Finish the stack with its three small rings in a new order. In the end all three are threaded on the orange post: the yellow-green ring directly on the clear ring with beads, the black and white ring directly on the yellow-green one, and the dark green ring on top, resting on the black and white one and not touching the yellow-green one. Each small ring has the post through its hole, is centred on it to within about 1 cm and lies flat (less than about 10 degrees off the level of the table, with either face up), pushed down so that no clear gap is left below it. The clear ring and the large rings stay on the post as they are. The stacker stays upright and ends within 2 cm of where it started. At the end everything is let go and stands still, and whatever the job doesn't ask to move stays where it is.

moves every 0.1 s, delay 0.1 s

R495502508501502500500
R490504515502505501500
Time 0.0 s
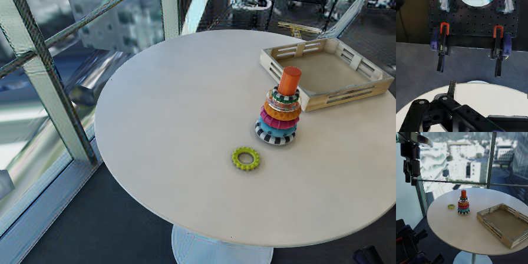C546 R603549303522596482414510449088e653458218

R478507533503510502500
R469510548504514503500
R460514561505518503500
R454517569505520503500
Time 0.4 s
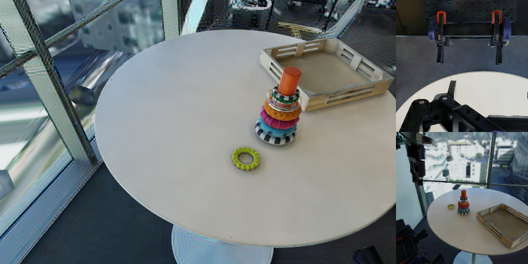C546 R598551312518597486410510457088e649455224

R450520572504521503500
R448521572504522504500
R448521573504522504500
R448521573504522505500
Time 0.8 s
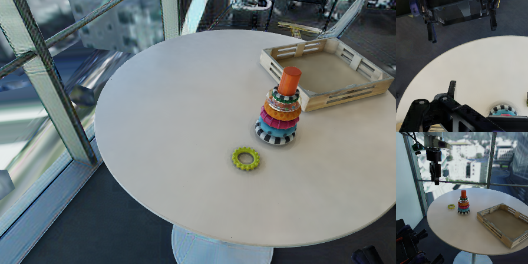C546 R586556332512599490403509476088e639452242

R449522573505522505500
R450523573505522504500
R451525573505522504500
R452526574506522503500
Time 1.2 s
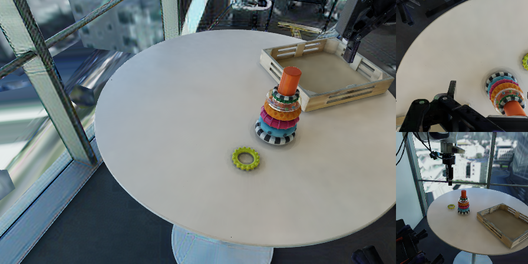C546 R572562352504600494400504498088e631453262

R454529572506519503500
R456531569505516502500
R462531559503511501500
R467531550501506500500
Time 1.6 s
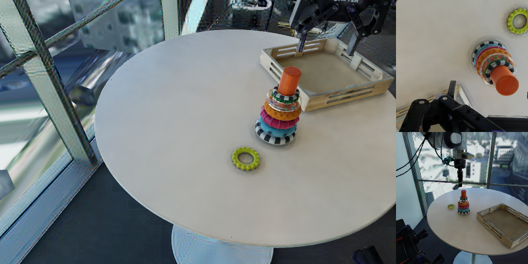C546 R560570371500600499401500517088e623460279

R476527536501503500500
R484522526
R491513516
R495505510
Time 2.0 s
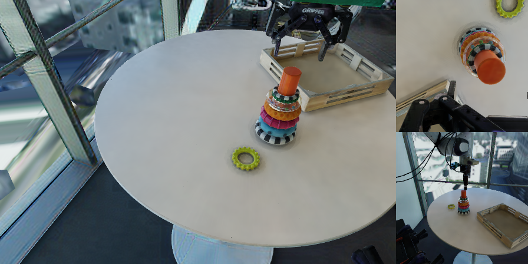C546 R554579381499600498402500520088e618467290

R498498506
R500493504
R501494503
R502495502
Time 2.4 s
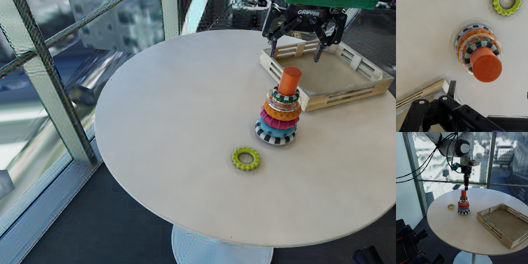C546 R553580382499600499402499520088e617468292

R503496501
R503497501
R503497500
R503497500
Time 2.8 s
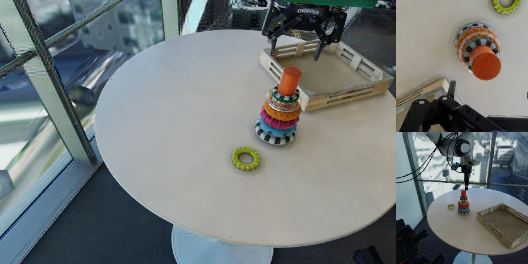C546 R553579383499600499402499520088e617468292

R503498499
R502498499
R502499498
R502500498
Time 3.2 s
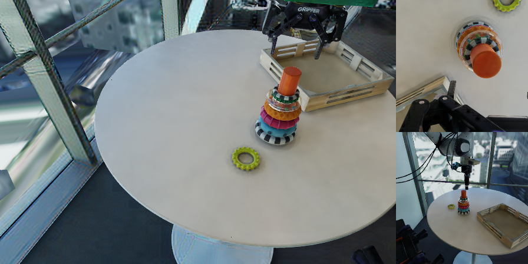C546 R553579383500600500402500521088e617468291

R502500498
R502501498
R501501498
R501500498
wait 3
R499508493
R497515486
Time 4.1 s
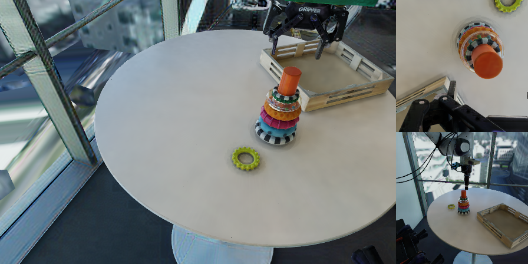C546 R553579382500600500402500521088e617468291

R496529485
R495539488
R496544495
R496547501
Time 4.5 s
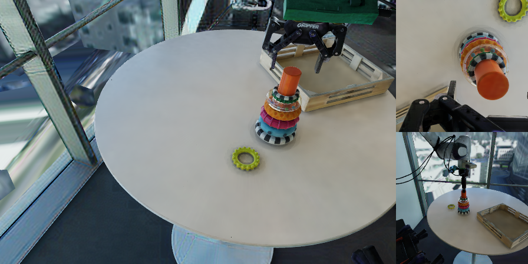C546 R553586377501600498402502520088e616468291

R496541506
R495534508
R494521509
R493512509
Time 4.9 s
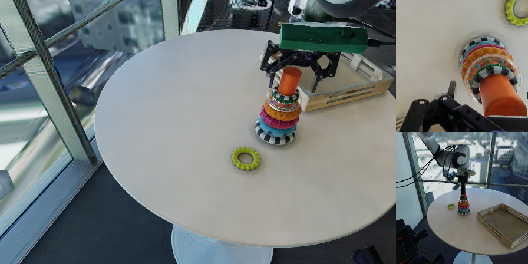C546 R554596376502600498402502520088e615471294

R494504507
R494500506
R494500506
R494500506
R495500506
R495500507
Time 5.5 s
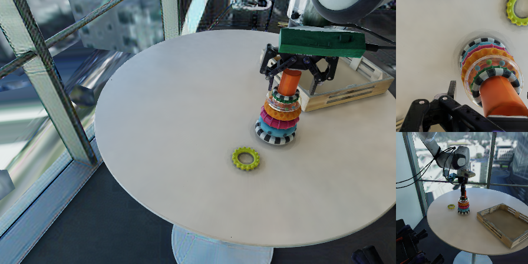C546 R554598376501600498402502520088e614471295

R496501506
R497501504
R498502503
R499502502
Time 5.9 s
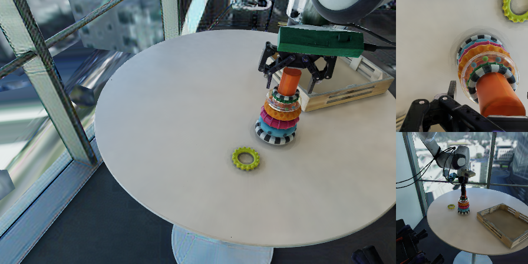C546 R553597377500600500402500521088e614471295

R499502501
R499502501
R499502501
R499502501
R499502501
hold
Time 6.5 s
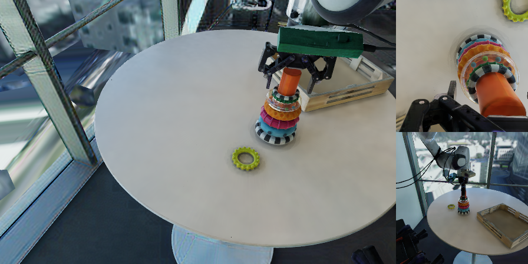C546 R553598377500600500402500521088e614471295

hold
hold
R499502501
R499505501
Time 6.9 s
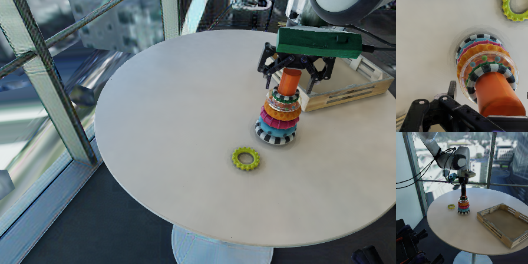C546 R553598378500600500402500521088e614472295

R500506501
R500508500
R500509500
R500507500
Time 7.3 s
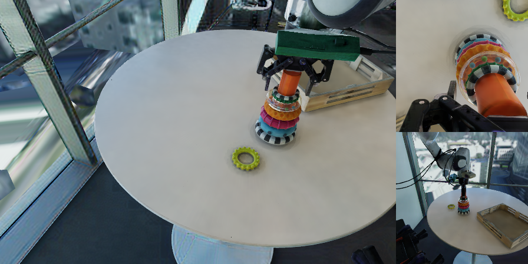C546 R552600378500600500402500521088e614472296

R500507500
R501508499
R501511499
R502514498
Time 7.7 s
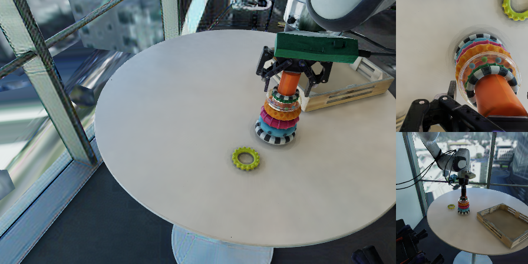C546 R552600378500600500402500521088e614473296

R502516497
R500500500
R500500500500500500500
hold
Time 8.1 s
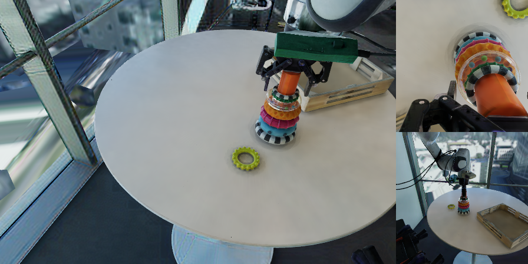C546 R552600379499600501402499521088e614473296

hold
hold
hold
R500500499500500500460
R500500499500500500460
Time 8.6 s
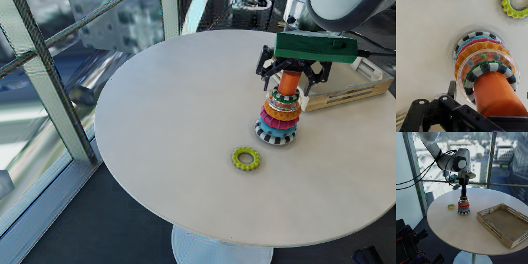C546 R552600379499600501402499521087e614473296

R500500499500500500460
R501500499500500500460
R501500499500500500460
R500500499500500500460
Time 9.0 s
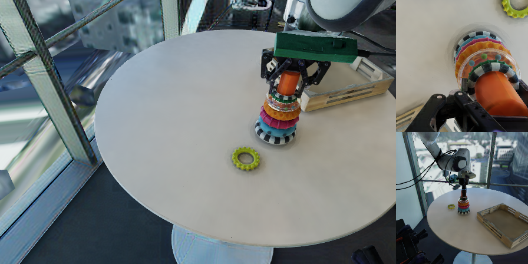C546 R552600379499600501402499521062e613473296

R501501499500500500460
R501500499500500500460
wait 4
R500491499
R500482499
R501469499
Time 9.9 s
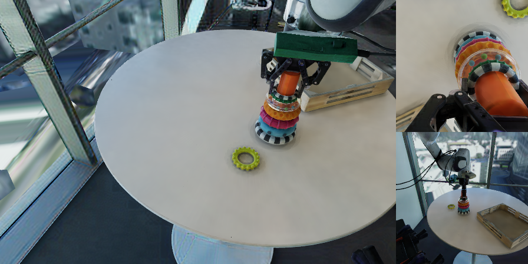C546 R552600379499600501402499521062e614473296

R501457498
R502449497
R501445496
R501441491
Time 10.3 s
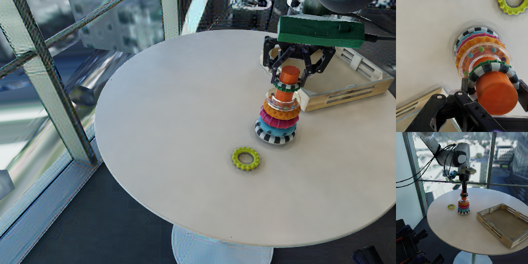C546 R552591380500600503402499521062e615470293

R501438487497500500490
R505446474496500500490
R508456462496499501490
R513481447496499501490
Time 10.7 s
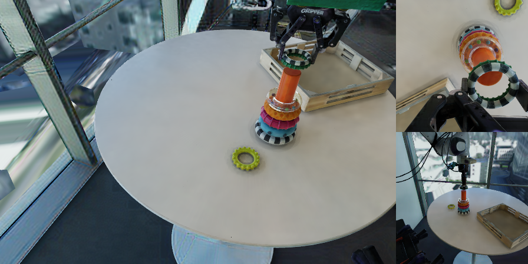C546 R553576378500600503402500522062e618464286

R518504434497499500490
R521530431497499500490
R520547434
R517560444
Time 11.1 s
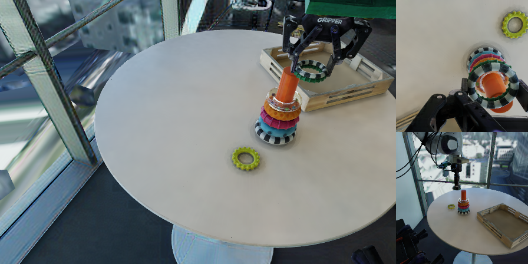C546 R557578363502600501402501521062e621459278

R515567453
R511571464
R507574473
R504576482
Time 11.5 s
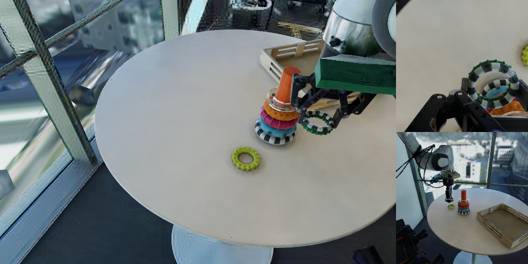C546 R561599349501600500402501521062e620460279

R501576489
R499568496
R498560500
R496544504
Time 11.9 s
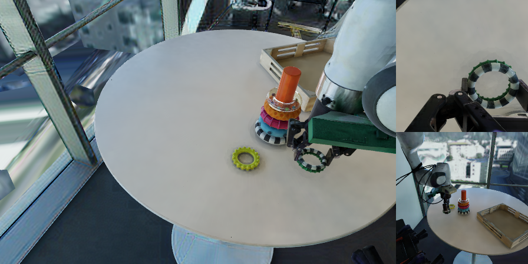C546 R563621343500600499402500521062e614467288

R494532507
R493517509
R493507509
R494501508
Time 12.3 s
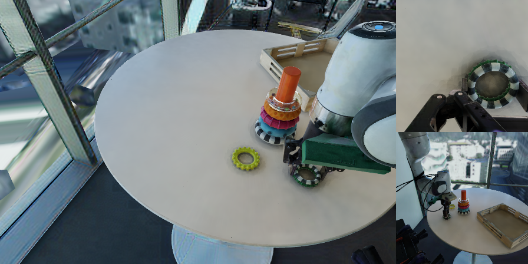C546 R563631343500600499402500521062e609473294

R495501507
R497501505
R498501502
hold
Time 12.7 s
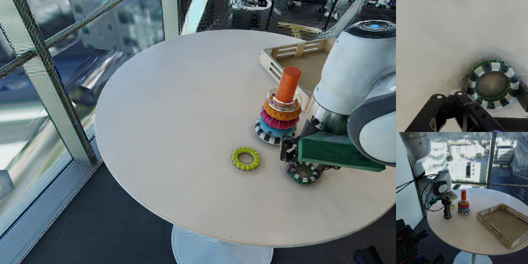C546 R562631344500600500402500521062e609474295

hold
hold
R501500499499500499527
R501500499499500499527
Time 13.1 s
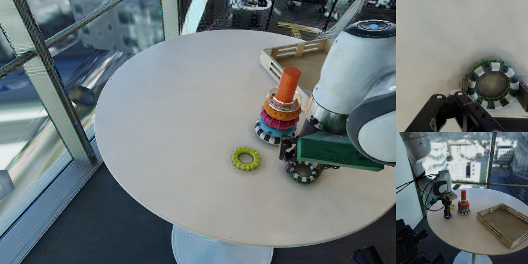C546 R562631345500600500402500521062e609474295

R501500499499500499527
R501500499499500499520
R498488500499500499511
R495477501
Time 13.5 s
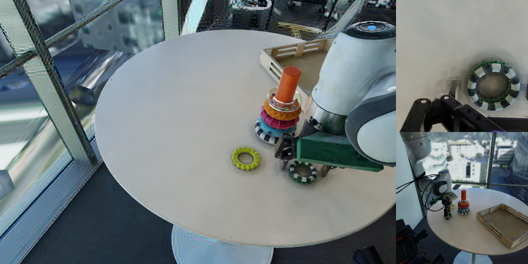C546 R562632344500600500402500521087e608474295

R477467505
R460459507
R439468510
R424481512
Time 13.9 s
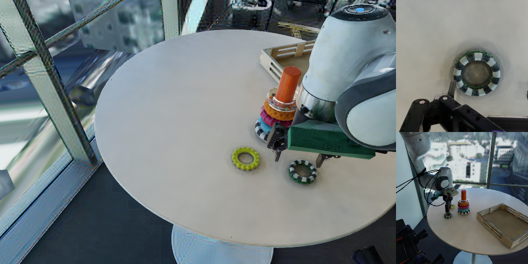C546 R556625348502600500402502520088e608474293

R427501512
R433518512
R453529510498501502500
R469532509498501502500
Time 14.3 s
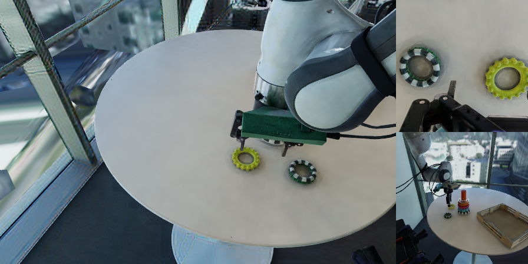C546 R536622351502600502402501520088e601478293

R484523506
R491512505
R495501503
R497494501
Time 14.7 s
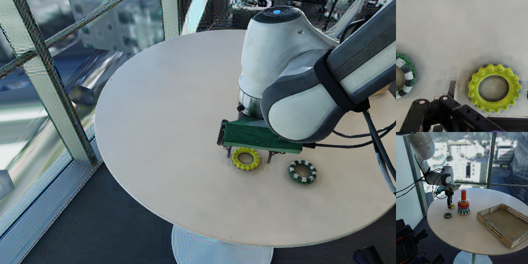C546 R531629352502600500402501520088e597485297

R498493500
R499494499
R500495498
R500495498
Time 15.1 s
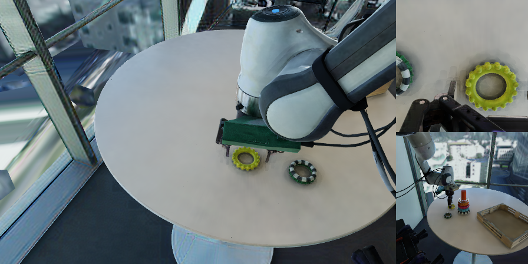C546 R530629353501600500402501520088e596485297

R500495498
R500495498
R500495498
R501496498
R502498497
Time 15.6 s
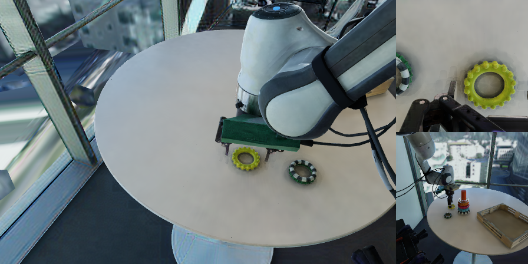C546 R530628353500600500402500521088e597485297

R503499497
R503500497
R502500498
hold
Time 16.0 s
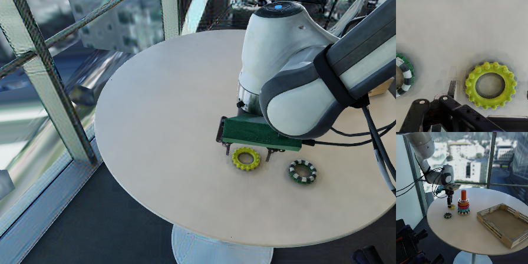C546 R530628353500600500402500521088e597484297

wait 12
R498507503
R497513506
R497517507
R496521507
